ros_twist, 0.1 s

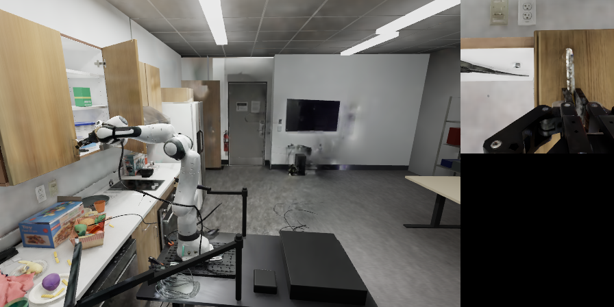R 693 -85 596, 88 5 -47, -6 100 0, 9. Camera -377 1211 887, 9 -97 -23, -100 -10 0

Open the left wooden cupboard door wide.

twist: {linear: {x: -0.081, y: 0.008, z: 0.000}, angular: {x: -0.01, y: 0.01, z: -0.10}}
gripper: {position: 0.000}
